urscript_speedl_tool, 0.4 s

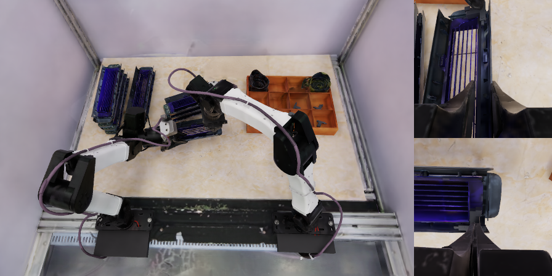R -24 828 492, -7 93 35, 99 1 17, 0. L -131 851 463, 93 30 20, 16 15 -98, 18. Camera 956, -5 88 48, 100 6 0

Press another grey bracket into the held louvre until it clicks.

speedl(in_tool([-0.002, -0.001, 0.002, 0.00, -0.01, 0.00]), a=5) # right
rq_move(255) # right
speedl(in_tool([0.000, 0.001, 0.000, 0.00, 0.00, 0.00]), a=5) # left
rq_move(255) # left
